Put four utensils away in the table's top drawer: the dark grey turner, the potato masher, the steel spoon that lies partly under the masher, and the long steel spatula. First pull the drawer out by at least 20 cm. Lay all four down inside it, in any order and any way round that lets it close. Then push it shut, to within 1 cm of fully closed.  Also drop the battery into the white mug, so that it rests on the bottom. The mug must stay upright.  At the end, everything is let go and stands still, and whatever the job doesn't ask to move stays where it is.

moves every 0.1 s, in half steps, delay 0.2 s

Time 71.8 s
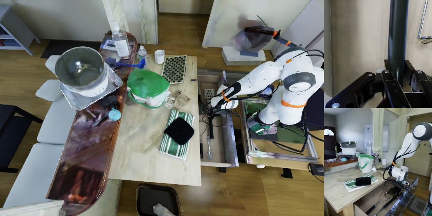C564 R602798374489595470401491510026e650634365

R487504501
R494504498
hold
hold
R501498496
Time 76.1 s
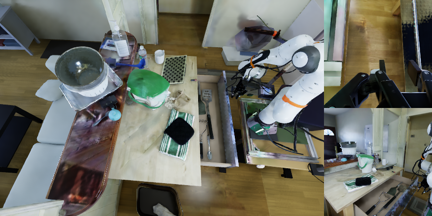C564 R655786413474584452403476510040e677629381

R485528524506496492500
R488522521506498492500
R487518518506498492500
R474518519506498495500
R457518519510498497500
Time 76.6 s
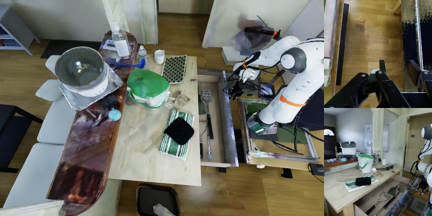C564 R651789414475584452403476509040e669631385

R433520521512500501500
R418522522512500504500
R395522526513500509500
R380524527513500512500
R367524528515500513500
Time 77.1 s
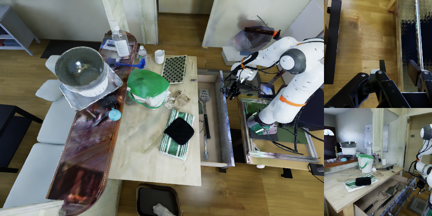C564 R643790415471584455404472510040e667632385

R361524529516500516500
R359524529517500517500
R359524529517502517500
R361526529517504517500
R364526528516504516500
